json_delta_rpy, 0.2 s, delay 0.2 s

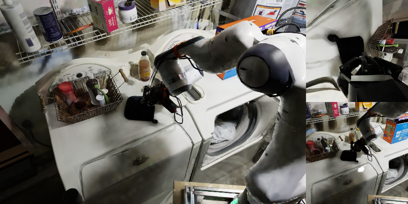R 441 469 78, 6 73 -68, 6 68 73, 0. Camera -273 352 850, 68 6 -73, 8 -100 -1

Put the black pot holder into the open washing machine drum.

{"arm": {"position": {"x": 7.6, "y": 19.2, "z": -22.2}}}
